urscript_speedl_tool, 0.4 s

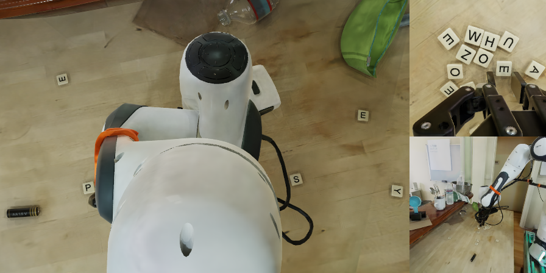R 15 873 242, 1 100 0, -92 1 39, 27. Camera 893, 0 96 28, 100 0 0

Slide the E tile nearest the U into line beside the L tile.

speedl(in_tool([-0.001, -0.001, 0.000, 0.00, 0.00, 0.00]), a=5)
rq_move(177)
